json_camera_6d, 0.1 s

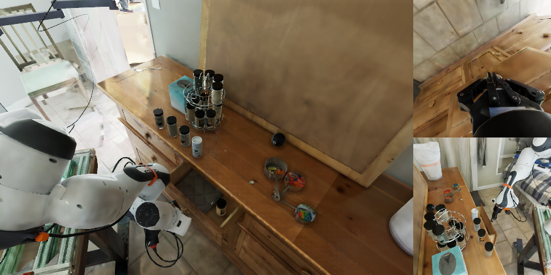R -106 341 948, 19 34 92, -33 -86 39, 8. Camera 736, 0 -68 -74
{"arm": {"position": [-0.106, 0.341, 0.948], "rotation": [-0.924, 0.378, 0.055, -0.328, -0.861, 0.389], "gripper": 0.008}}

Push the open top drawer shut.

{"arm": {"position": [-0.066, 0.309, 0.974], "rotation": [-0.907, 0.390, 0.162, -0.323, -0.888, 0.327], "gripper": 0.008}}
